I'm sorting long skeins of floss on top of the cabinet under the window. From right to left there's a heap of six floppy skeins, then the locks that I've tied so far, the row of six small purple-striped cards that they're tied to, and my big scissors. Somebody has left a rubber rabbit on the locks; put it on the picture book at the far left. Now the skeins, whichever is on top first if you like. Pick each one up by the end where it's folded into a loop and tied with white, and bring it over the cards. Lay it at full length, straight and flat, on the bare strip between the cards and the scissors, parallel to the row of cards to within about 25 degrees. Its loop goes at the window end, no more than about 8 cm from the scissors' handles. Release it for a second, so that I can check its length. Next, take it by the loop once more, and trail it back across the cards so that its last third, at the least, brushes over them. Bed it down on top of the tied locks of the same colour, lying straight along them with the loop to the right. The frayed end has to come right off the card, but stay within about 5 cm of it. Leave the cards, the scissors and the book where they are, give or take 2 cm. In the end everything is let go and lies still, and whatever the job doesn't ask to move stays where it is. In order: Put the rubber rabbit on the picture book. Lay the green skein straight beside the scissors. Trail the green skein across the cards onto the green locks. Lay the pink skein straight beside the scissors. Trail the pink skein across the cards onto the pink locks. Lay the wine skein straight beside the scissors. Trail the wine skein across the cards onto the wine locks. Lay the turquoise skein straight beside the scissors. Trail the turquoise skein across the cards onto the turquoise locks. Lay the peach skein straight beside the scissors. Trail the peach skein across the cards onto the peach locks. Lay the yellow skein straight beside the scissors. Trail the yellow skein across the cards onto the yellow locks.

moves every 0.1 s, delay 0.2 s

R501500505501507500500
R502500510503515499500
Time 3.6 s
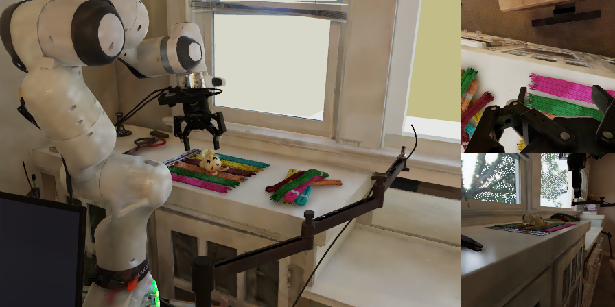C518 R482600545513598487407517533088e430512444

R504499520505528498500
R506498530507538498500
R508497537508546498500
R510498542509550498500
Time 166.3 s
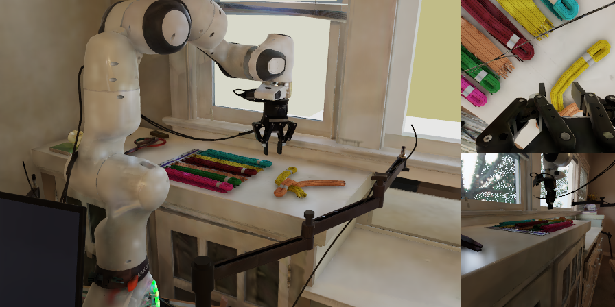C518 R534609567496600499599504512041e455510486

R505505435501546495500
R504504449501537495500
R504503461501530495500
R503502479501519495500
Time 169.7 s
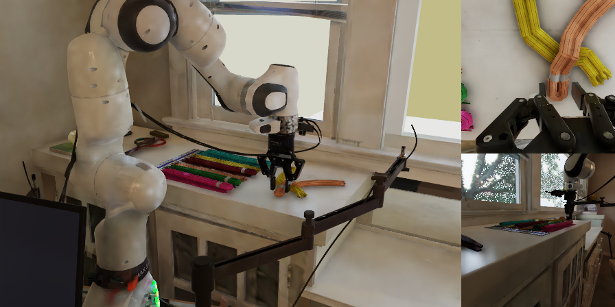C518 R537626541502600499588498452041e451508476

R503505504
R503505503
R502505503
R503504503
R503503503
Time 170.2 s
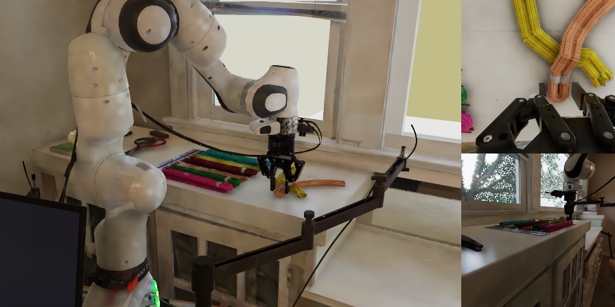C518 R537627542501600500587499451041e452508477

R503501502
R503499502
R502498501
hold
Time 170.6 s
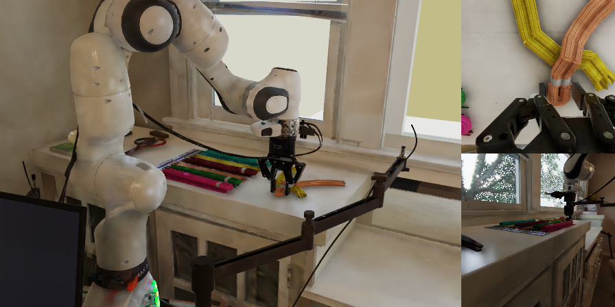C518 R538628542500600500587500451041e453508478

hold
hold
hold
hold
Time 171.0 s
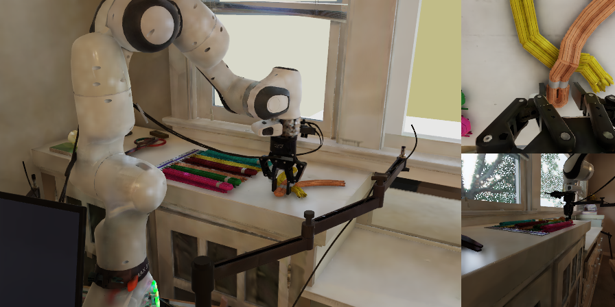C518 R539628543500600501588500452041e453508478

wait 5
R498500499499500500460
R499500499499500500460
R499500499500500500461
R499500499500500500469
R499500499500500500469
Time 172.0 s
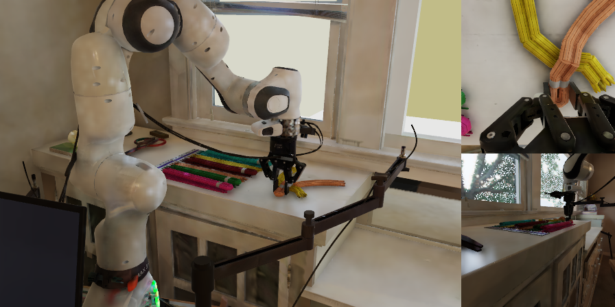C518 R538628542500600500588500452030e453508478

R499500499500500500469
R499500499
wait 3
R500488502
R500477505
R502456511500498500490
R504437516500497499490
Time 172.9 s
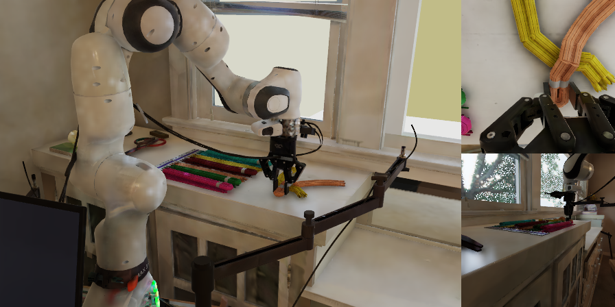C518 R538627542499600500588501452030e453508478

R506423522500489499490
R507416525500482498490
R508415529500472498490
R509418531499465498490
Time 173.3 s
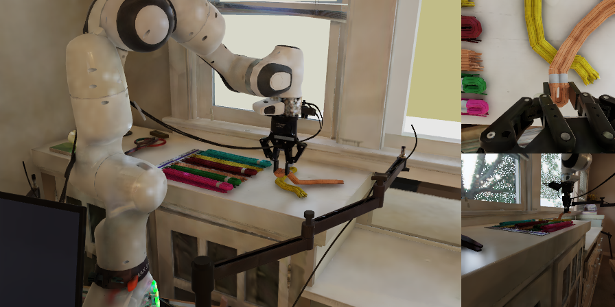C518 R538611547498600501590502457030e450508475

R510420533499461498490
R512422535499458498490
R513427535498460499490
R515433536498462499490
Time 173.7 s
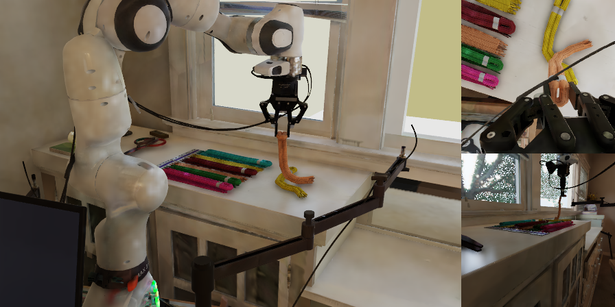C518 R539585554499600502599501490030e449508474

R515449533498469500490
R514462530498475500490
R512480523499484500490
R511492518499491500490
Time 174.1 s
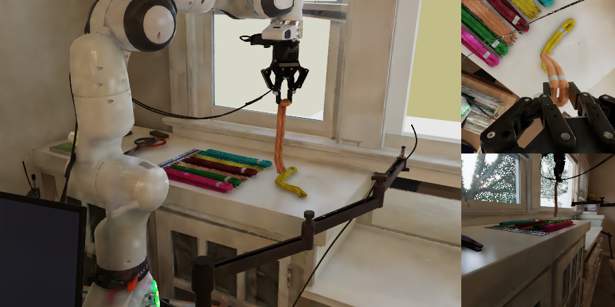C518 R540565561501600501597499526030e452508479

R508499514499496501490
R506502511
R506502510
R505502509
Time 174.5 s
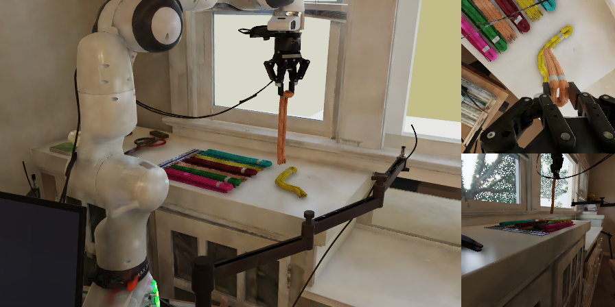C518 R541561564501600500593499536030e454509483

R505501507
R504501504
R503500502
hold
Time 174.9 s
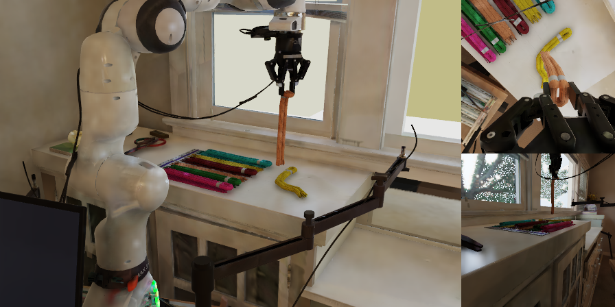C518 R542561566500600500593500536030e455510485

hold
hold
R498500499
R498500499
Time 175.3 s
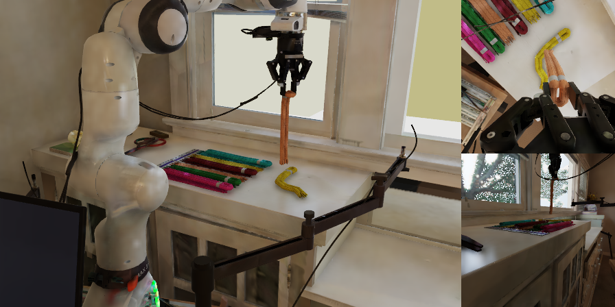C518 R543561566500600500593500536030e456510486

R498500499
R498501499
R499500499
R499500498
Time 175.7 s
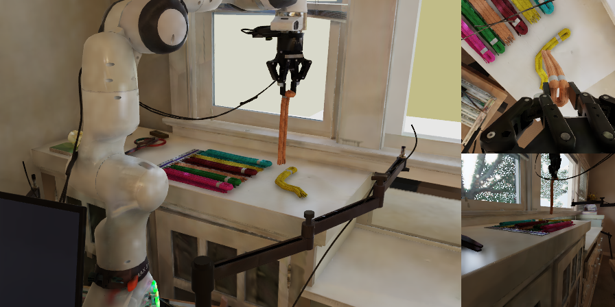C518 R543561566500600500593500536030e456510486

R499500498
R499500499
R498501499
R498501499
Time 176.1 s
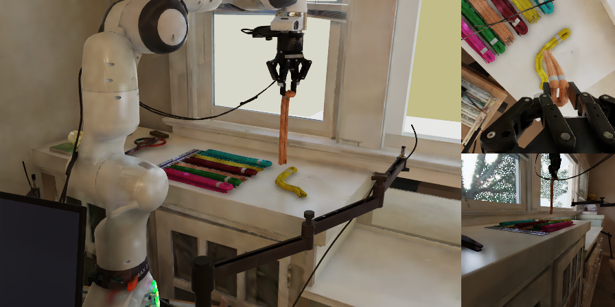C518 R543561566500600500593500536030e456510486

R498501499
R487501504500495500490
R476501508500489500490
R456502517500479500490
R441502523500472499490
R428503528501465499490
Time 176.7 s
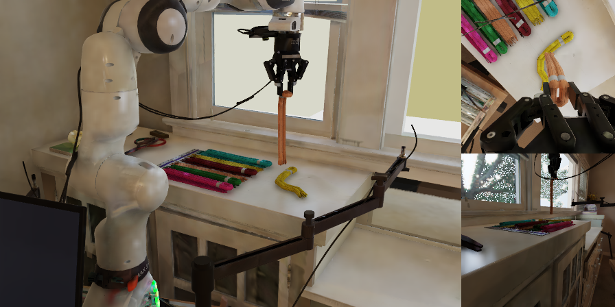C518 R540561568499600500591501542030e455510485

R423503529501462498490
R423504529501460497490
R425505529501459497490
R427506530502459497490
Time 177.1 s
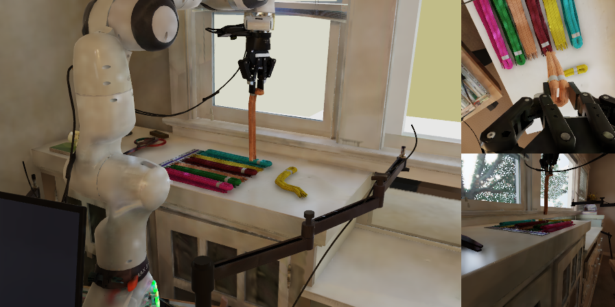C518 R517561577497600499571503570030e449508482

R429506532502459497490
R430506533503459497490
R430506535503459497490
R428505533503459498490
